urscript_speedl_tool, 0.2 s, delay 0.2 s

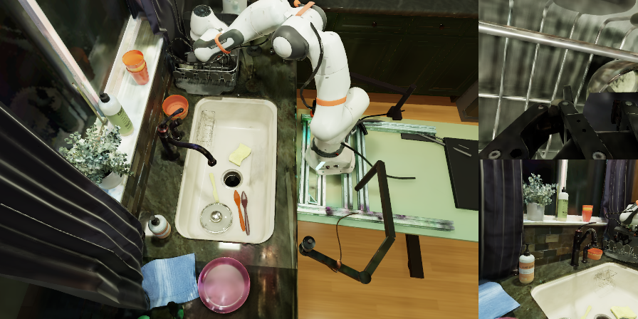R -218 1130 1097, -18 97 13, -98 -17 -14, 35. Camera 1221, -1 89 45, 100 1 0

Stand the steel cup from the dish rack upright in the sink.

speedl(in_tool([0.000, 0.000, 0.000, 0.00, 0.00, 0.00]), a=5)
rq_move(154)
